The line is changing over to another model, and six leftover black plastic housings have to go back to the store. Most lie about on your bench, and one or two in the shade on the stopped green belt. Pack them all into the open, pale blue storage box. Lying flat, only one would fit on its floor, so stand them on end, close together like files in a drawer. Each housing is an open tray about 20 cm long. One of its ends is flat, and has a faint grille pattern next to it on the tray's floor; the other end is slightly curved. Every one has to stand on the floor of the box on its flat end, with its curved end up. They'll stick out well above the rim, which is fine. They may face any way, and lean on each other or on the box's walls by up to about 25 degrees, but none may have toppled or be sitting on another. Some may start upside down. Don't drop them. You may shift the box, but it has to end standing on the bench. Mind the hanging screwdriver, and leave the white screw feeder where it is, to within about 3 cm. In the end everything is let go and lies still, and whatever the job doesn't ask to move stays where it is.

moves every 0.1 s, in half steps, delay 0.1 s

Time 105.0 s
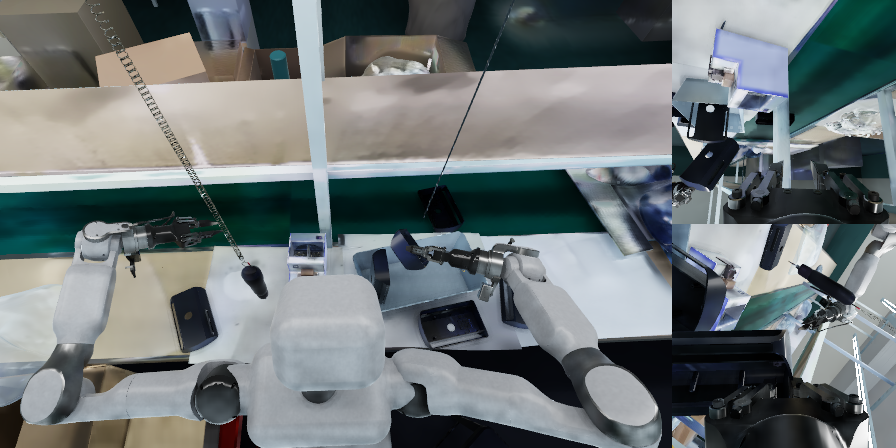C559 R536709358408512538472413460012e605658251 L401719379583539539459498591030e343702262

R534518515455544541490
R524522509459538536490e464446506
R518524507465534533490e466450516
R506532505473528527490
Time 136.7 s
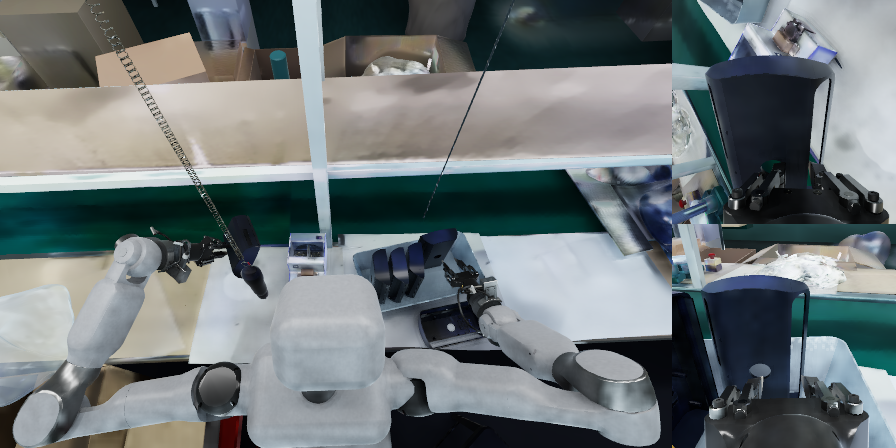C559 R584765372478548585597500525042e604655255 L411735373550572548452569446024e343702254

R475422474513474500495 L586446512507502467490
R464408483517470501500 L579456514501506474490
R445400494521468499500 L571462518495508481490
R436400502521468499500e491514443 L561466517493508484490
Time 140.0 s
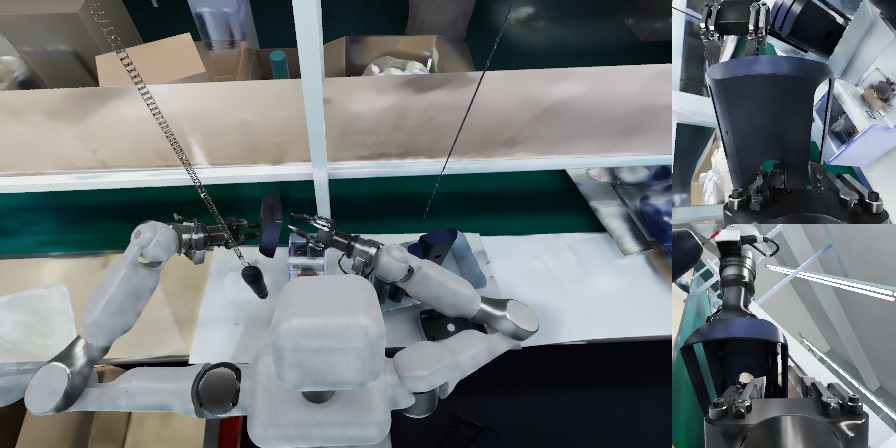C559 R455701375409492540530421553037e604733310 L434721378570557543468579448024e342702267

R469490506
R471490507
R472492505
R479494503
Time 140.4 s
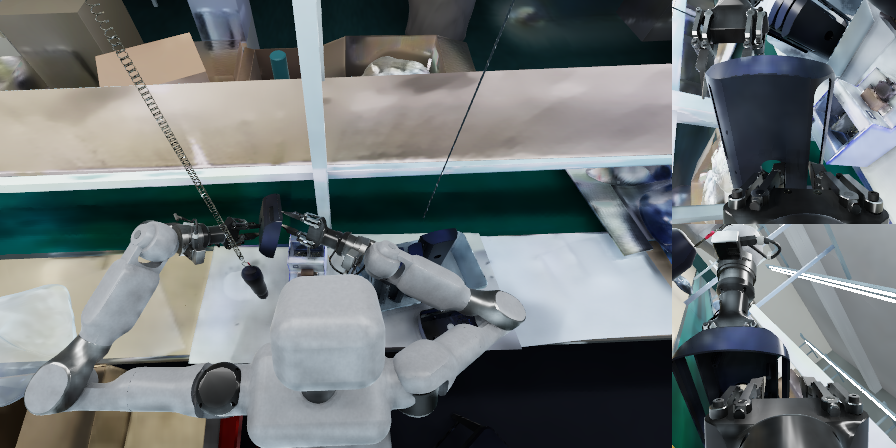C559 R449699376408493539529420553037e599735316 L434721378570557543468579448024e342702267

R483496504
R492498504500500500463e488512508
R499500502500500500463e494510501
R502500501500500500475
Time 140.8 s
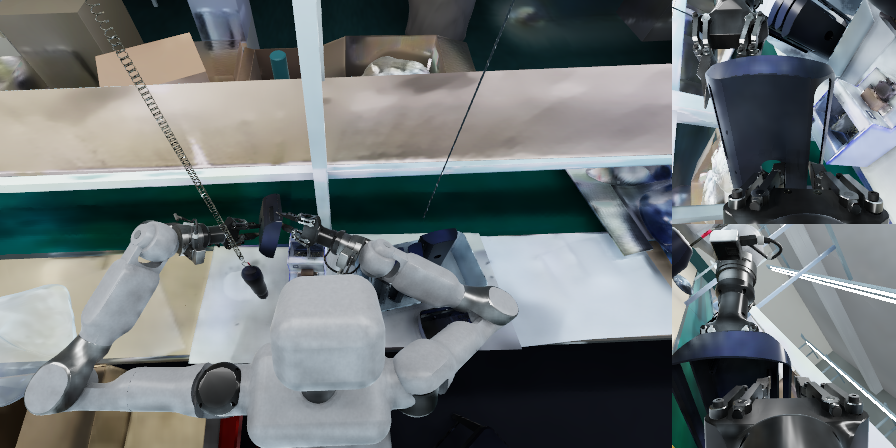C559 R447699377408493539529420553015e597736319 L434721378570557543468579447024e342702267

R502500501500500500486
R502500501500500500486
R502500501500500500486
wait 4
L499500502500500500520
L499500502500500500520
L499500502500500500518
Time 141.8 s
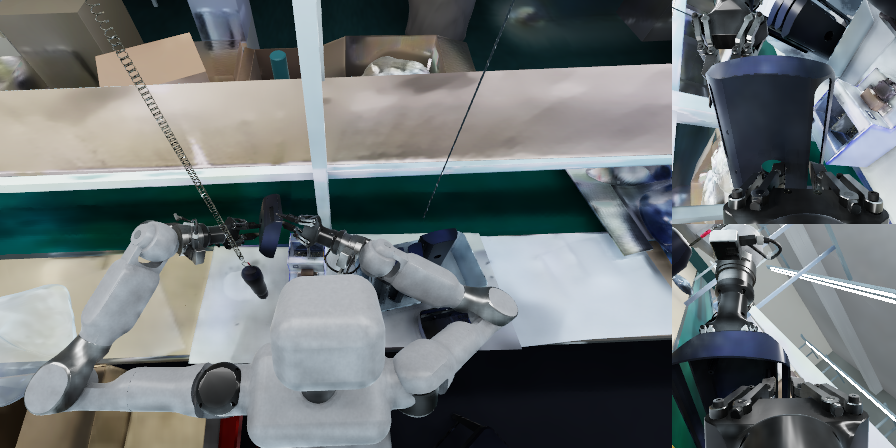C559 R448699377408493539529420553015e597737319 L434721378570557543468579448037e342702267

L501502498500500500507
hold
hold
hold
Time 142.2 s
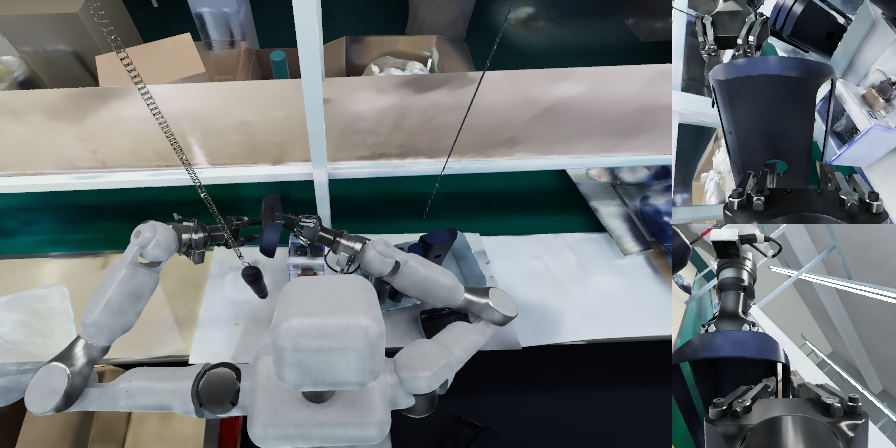C559 R448699377408493539529420553015e597737319 L434720378570556543469579448043e342702266

hold
L488494493
L479486488
L463470479
L452458473
R518496494493500499490 L441460477500498500487
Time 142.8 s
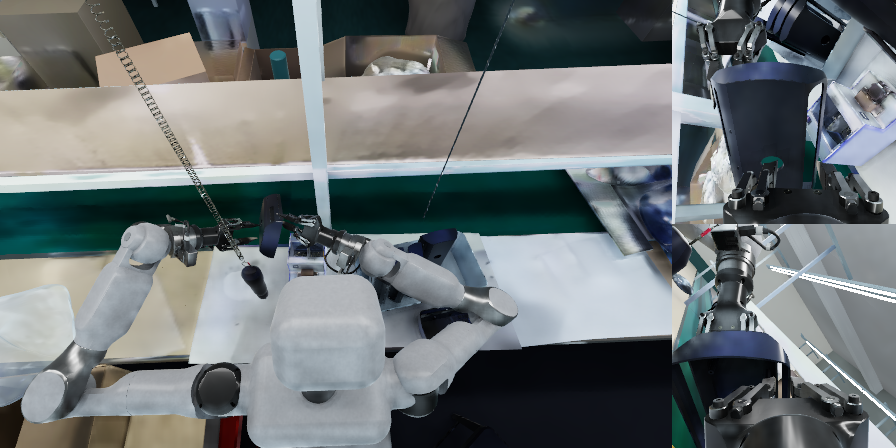C559 R448699377408493539529420553015e598736317 L428717373571557542468579447043e343702262

R539492488487500497490 L437466482500498500487
R562486479480498493490 L425480493501498498490
R576486472474498491490 L415490499
R599478468469500490490 L418494499
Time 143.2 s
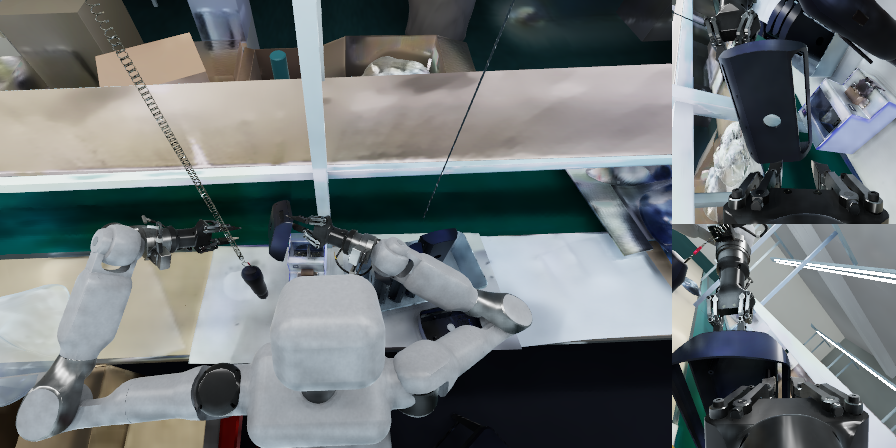C559 R459698374408503539525429566015e605729308 L415712370571557542468579448031e343702256

R612476463466500487490e563434399 L429492495
R622476466466502487490e556424383 L444490495
R623478467466502487490 L456490497
R631482474469508487490 L476492498
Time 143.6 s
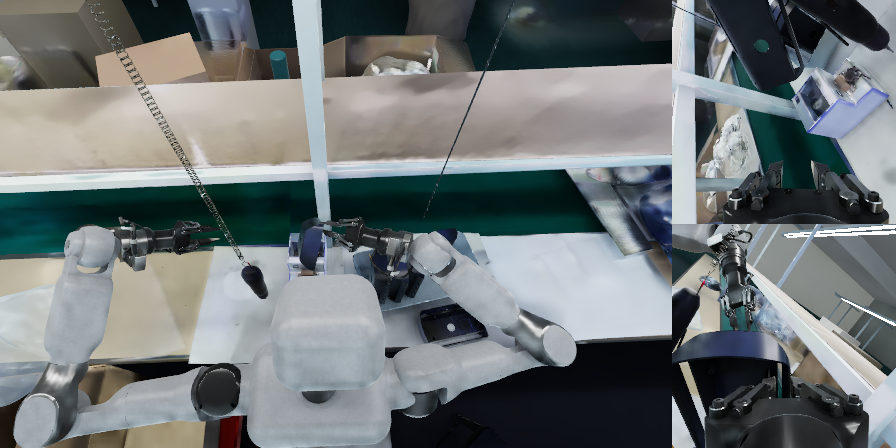C559 R483694365409521535519447582015e616711285 L403711369570557542468579447031e343702253

R633480475471510488490 L490494499
R635488475473512485490 L499496502
R637488476475514487490e455370348 L499496502
R641490477477520486490e444406365
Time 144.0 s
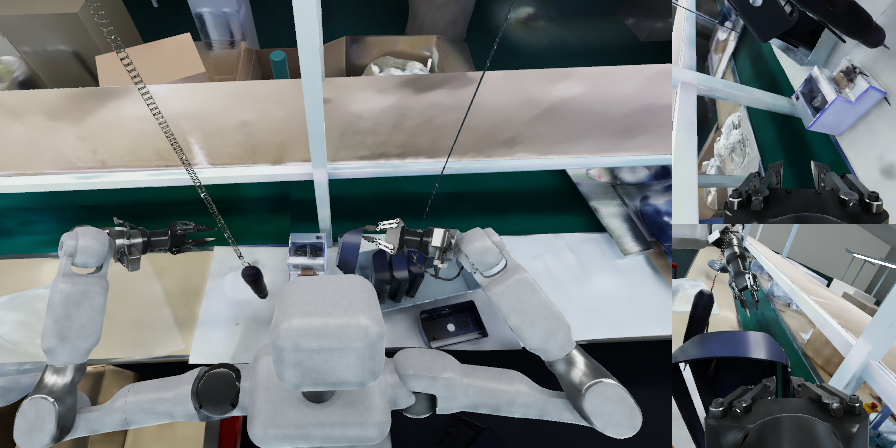C559 R509691358414536535521462590015e615684254 L402711369570557543469579447031e344702253

R643492478480522486490
R641494477483524489490
R642496480485526490490
R641504484486530491490
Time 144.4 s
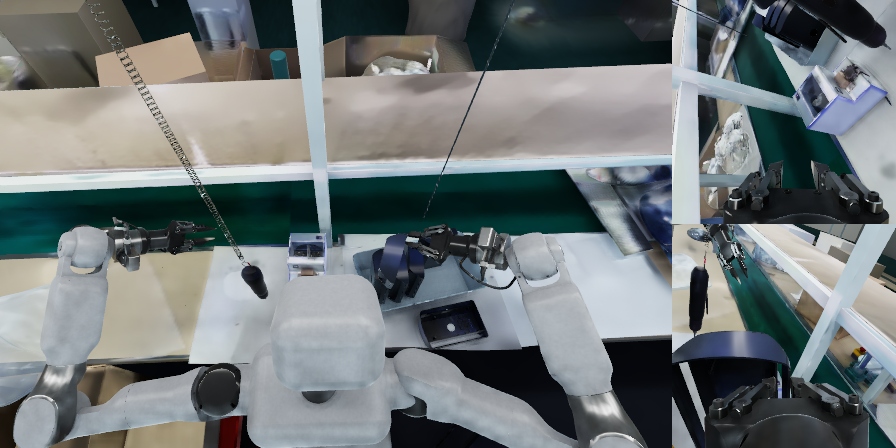C559 R537691352424549542532472590015e604672232 L402711369570557543469579447031e344702253

R641510490488534493490
R634522495490538497490
R631528499490540499490
R618542512492544504490
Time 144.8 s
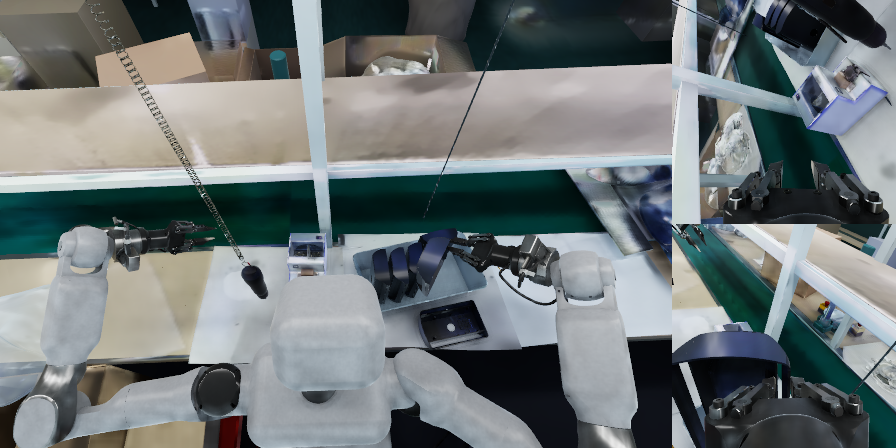C559 R564695351438556556553477582015e596668221 L402711369570557543469579447031e343702253

R609550523494546508490
R589566530494548513490
R576574537494550516490
R558584540495548519490
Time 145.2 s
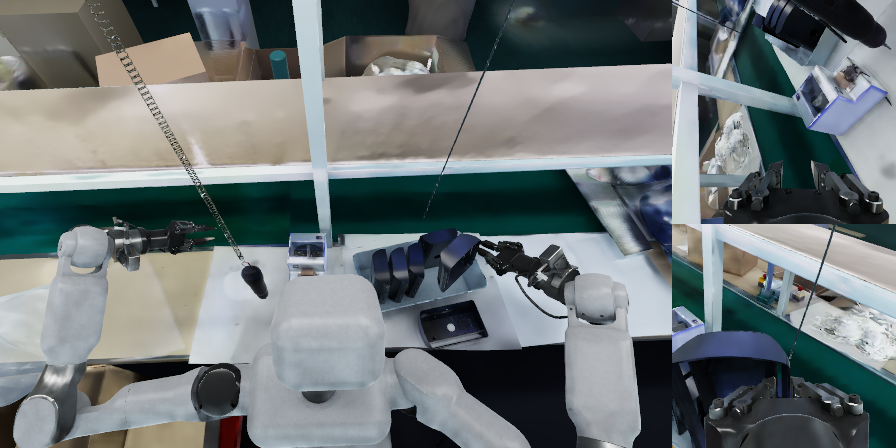C559 R585707358458554573580484558015e591668216 L402711369570557543469579447031e343702253

R548588543498548522490
R529590540498544522490
R513588534498540522490
R497596526498524514490
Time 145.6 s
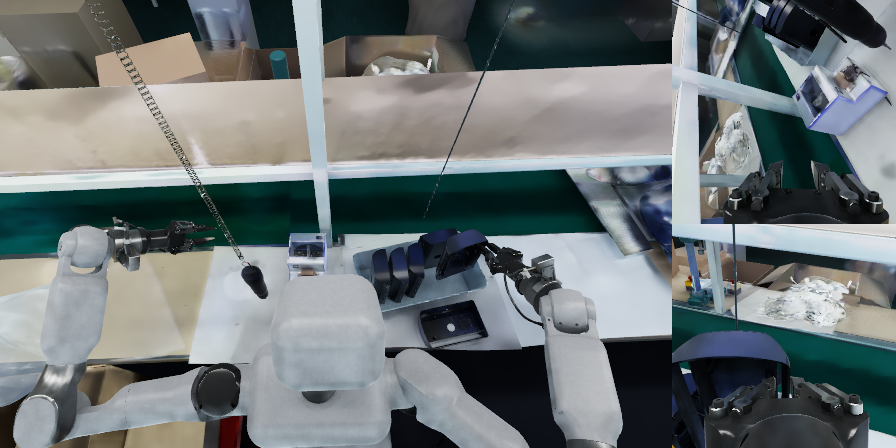C559 R595723367479550584596497527015e593671216 L402711369570557543469579447031e343702253

R487608518499508507490
R486608514
R488600511
R490584509e529498543
